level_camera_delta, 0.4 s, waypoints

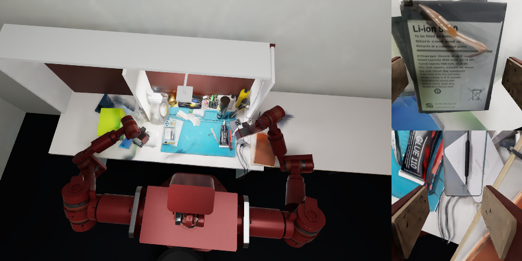R 277 1103 368, -5 99 14, 94 0 35, 40. L -325 1232 386, 0 100 0, 76 0 -65, 74. Camera 1263, 1 94 33, 100 -1 0

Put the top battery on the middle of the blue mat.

R500502500500500500500 L500500500500500500474
